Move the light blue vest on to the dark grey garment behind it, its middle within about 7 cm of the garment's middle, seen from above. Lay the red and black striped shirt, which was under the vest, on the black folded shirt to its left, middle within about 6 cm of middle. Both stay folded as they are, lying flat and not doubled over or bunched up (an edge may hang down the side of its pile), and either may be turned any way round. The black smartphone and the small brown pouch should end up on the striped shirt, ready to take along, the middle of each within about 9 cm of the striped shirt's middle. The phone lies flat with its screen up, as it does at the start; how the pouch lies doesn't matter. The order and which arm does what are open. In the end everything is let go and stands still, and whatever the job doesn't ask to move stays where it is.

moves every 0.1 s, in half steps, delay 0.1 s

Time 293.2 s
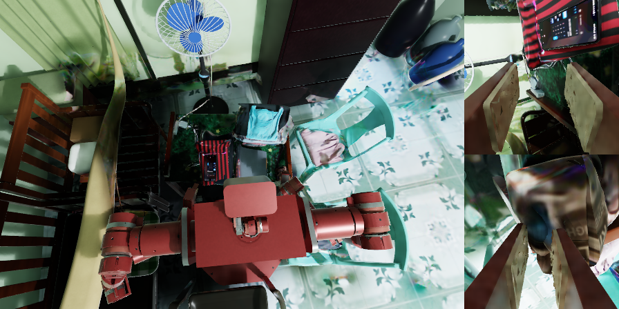C569 R579856339522589539508458591014e607775256 L449813323519549585485587453028e376760226

hold
hold
R495482508e496500506
R484436525502500498490e491502515
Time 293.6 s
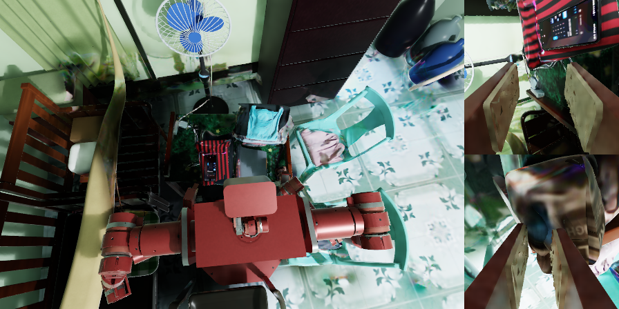C569 R579855339522589539507458591014e607775257 L449813323519549585485587453028e376760226

R471384540506500498490e484502525
R467352541508500501490e477502532
R472348526e477502532
R479370510504500502490e480502528
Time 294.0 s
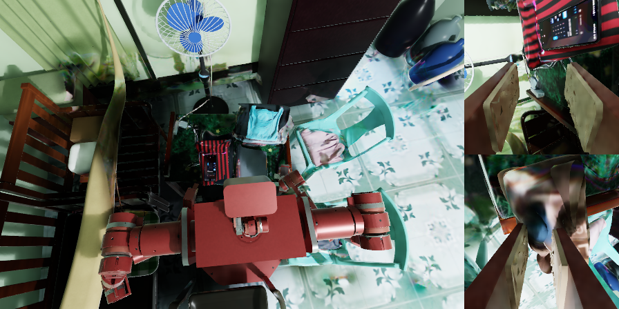C569 R573826345523588542507455589014e604775262 L449813323519549585485587453028e376760226

R490418501e491500517
R496470500e498500506
R500496500
hold
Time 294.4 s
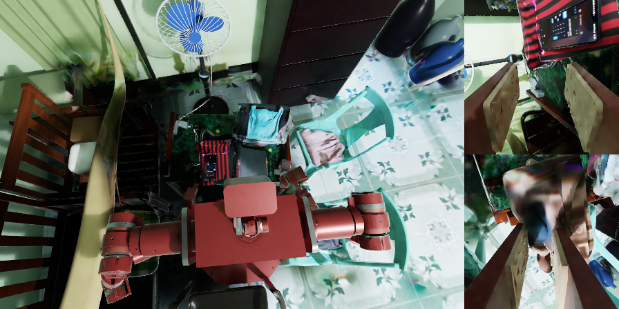C569 R571816346522588543507454589014e602775265 L449813323519549585485587453028e376760226

hold
hold
hold
hold
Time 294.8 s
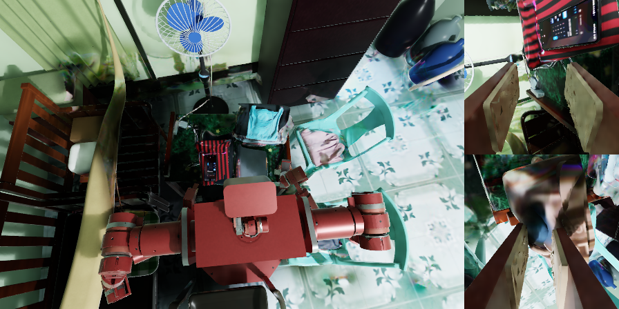C569 R571816346522588543507454589014e602775265 L449813323519549585485587453028e376760226

hold
hold
hold
hold
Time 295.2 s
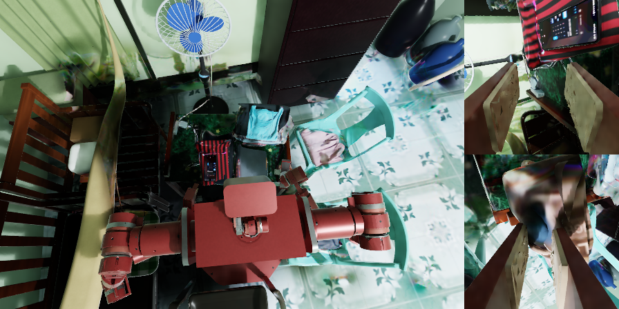C569 R571816346522588543507454589014e602775265 L449813323519549585485587453028e376760226

hold
hold
R485502507502498502490e498500504
R448510524503490508490e486500519
R400516546503480516490e475498538
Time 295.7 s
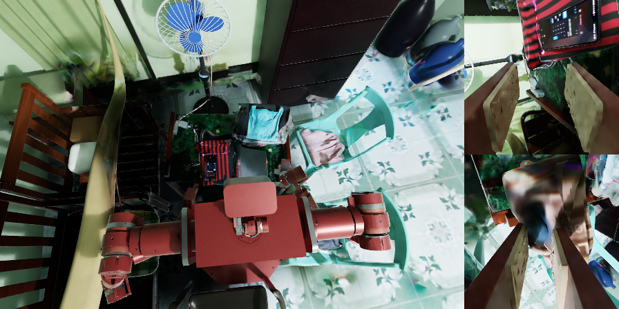C569 R569817347520587544506454588013e601775266 L449813323519549585485587453028e376760226

R355516558504474524490e463496555
R324510564506470531490e454492567
R306504562507468535490e450486572
R299496558507470535490e447480578
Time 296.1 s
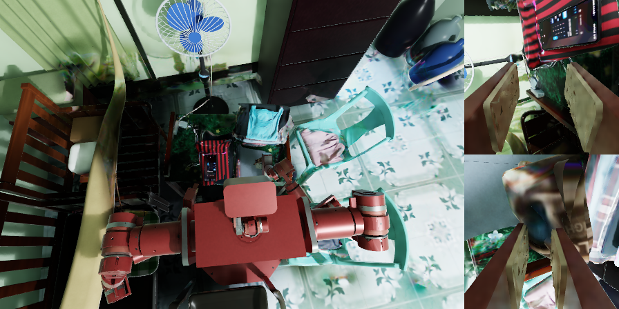C569 R532820361489587549497451587013e592773280 L449813323519549585485587453028e376760226

R307486548505472533490e445474578
R326476542505476533490e448470572
R351474536506482529490e455470563
R381474530504486522490e462470553
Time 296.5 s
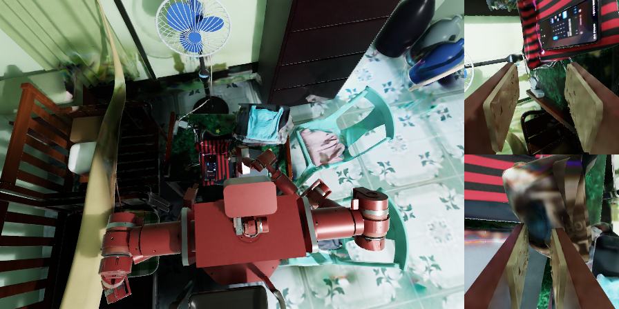C569 R495817370461579548494446584013e582768293 L449813323519549585485587453028e376760226

R416478523503492516490e471476540
R453484514501496510490e484486523
R482492505e495496508
hold
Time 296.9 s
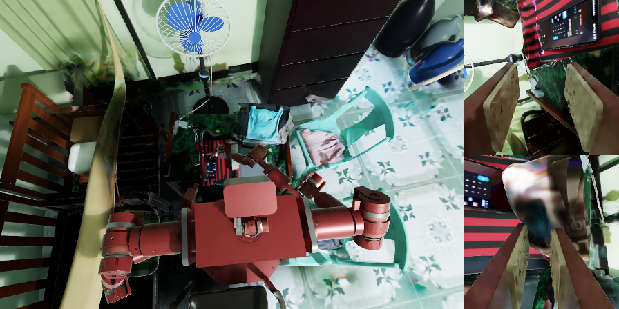C569 R483814373453575547495445583012e577765300 L449813323519549585485587453028e376760226

hold
hold
hold
hold
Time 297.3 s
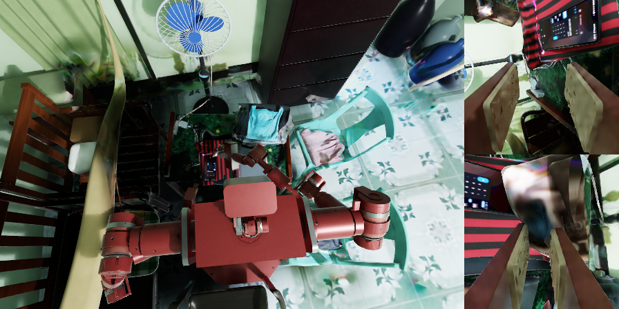C569 R483814373453575547495445583012e577765300 L449813323519549585485587453028e376760226

hold
hold
hold
R505534488e501508482
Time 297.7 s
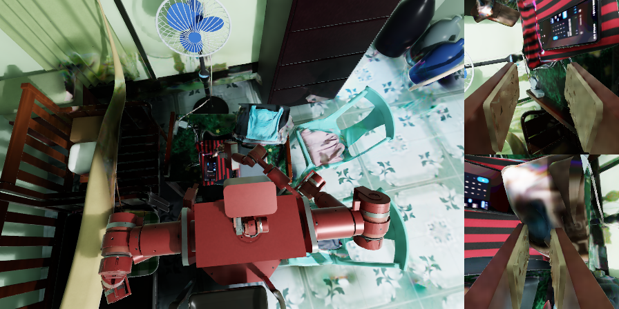C569 R483814373453575547495445583012e577765299 L449813323519549585485587453028e376760226

R514604455498500498490e506522446
R525656418e507530420
R522628422496500498490e508524432
R511556461e502508470
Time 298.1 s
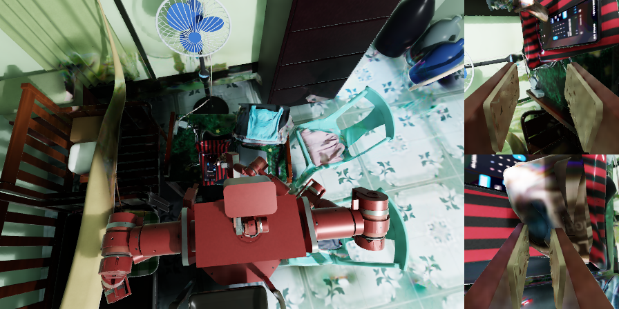C569 R486835362454576546494446584012e578768290 L449813323519549585485587453028e376760226

R503512490
hold
hold
hold
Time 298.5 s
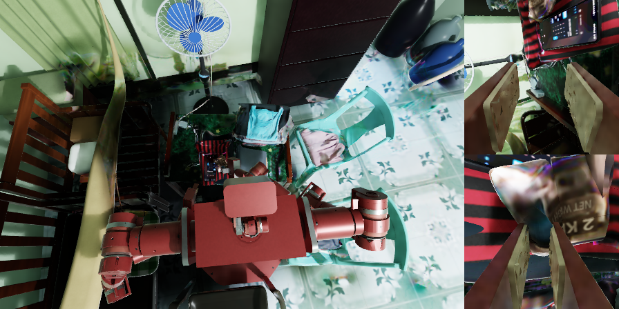C569 R487840359454577545494447584012e579770287 L449813323519549585485587453028e376760226

hold
hold
hold
hold
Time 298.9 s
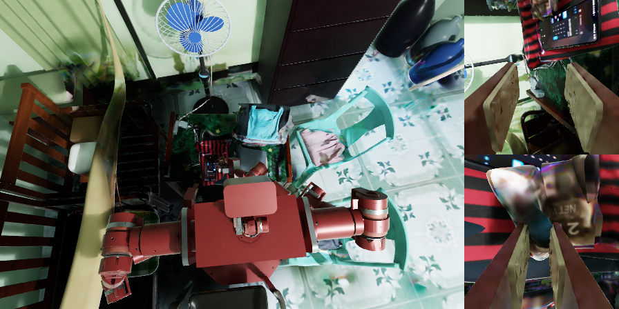C569 R487840359454577545494447584012e579770287 L449813323519549585485587453028e376760226

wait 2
R500500500500500500526
R500500500500500500526
R500500500500500500511
hold
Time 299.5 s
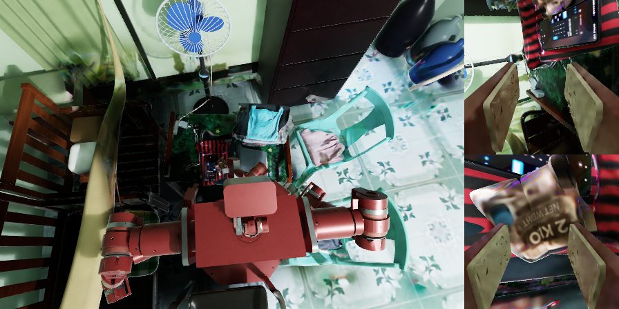C569 R487840359454577545494447584037e579770287 L449813323519549585485587453028e376760226

hold
hold
R502492498500500500505
R504484494500500500505
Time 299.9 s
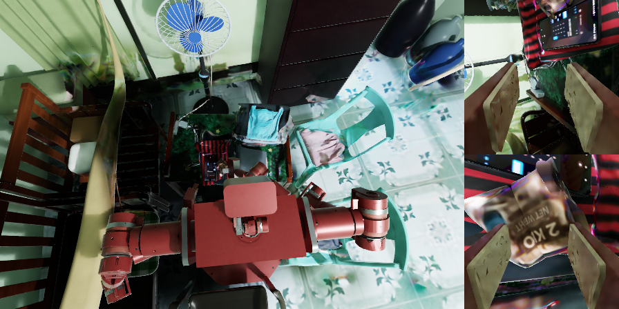C569 R487839359454576545494446584039e579770286 L449813323519549585485587453028e376760226

R505482492500500500506
R506480495500500500505
R506480495500500500507
R506482495500500500506
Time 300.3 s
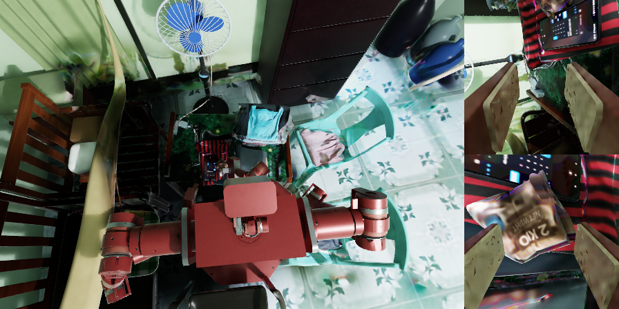C569 R487835358454576545493446584049e580770285 L449813323519549585485587453028e376760226

R504490496e511502509
Re507500511
hold
hold
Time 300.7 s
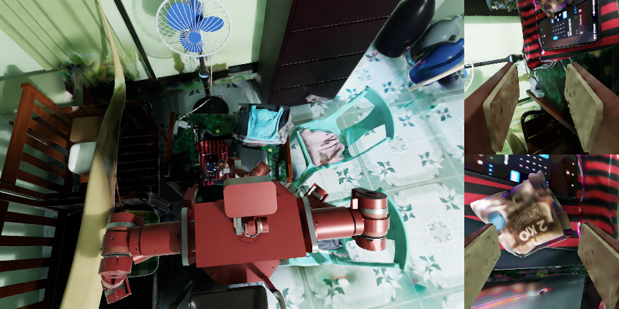C569 R488833358454576545494446584052e582771285 L449813323519549585485587453028e376760226

hold
R502496498e502502498
R515482491498500502500e513506487
R531464484496502504500e530512474
R550452476e543516463
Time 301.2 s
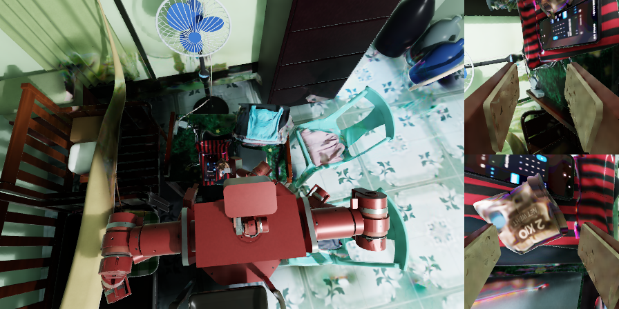C569 R491828356453576545495447585052e586772282 L449813323519549585485587453029e376760226

R565442471498500504500e552516454
R575438468e556514450
R579438466500500500500e556510450
R573442466502500500500e550508456
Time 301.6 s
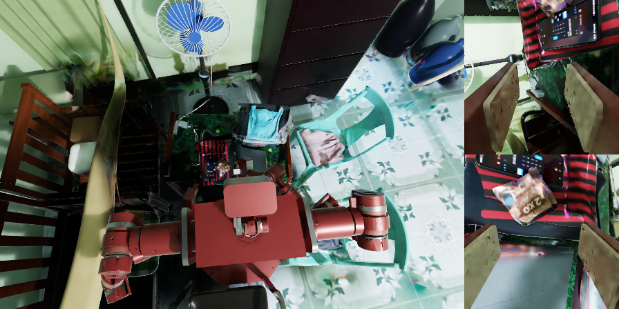C569 R504816350451575544495447585052e594775275 L449813323519549585485587453029e376760226

R559456471502500500500e541504463
R538474481502498498500e524502478
R515490491e509500491
R504500498
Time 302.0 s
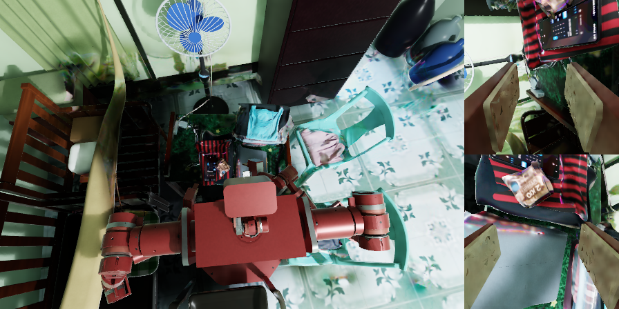C569 R514808345451575545494446584052e601776269 L449813323519549585485587453029e376760226

hold
hold
hold
hold
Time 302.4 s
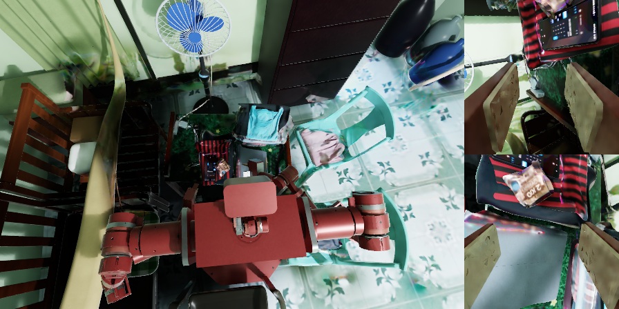C569 R514808345451575545494446584052e602776268 L449813323519549585485587453029e376760226

hold
hold
hold
hold
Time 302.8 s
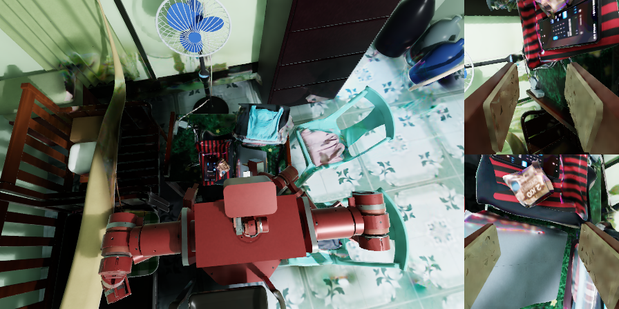C569 R514808345451575545494446584052e602776268 L449813323519549585485587453029e376760226

hold
hold
hold
hold
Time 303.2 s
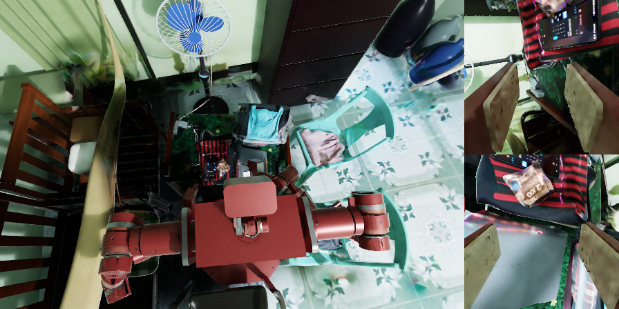C569 R514808345451575545494446584052e602776268 L449813323519549585485587453029e376760226

done
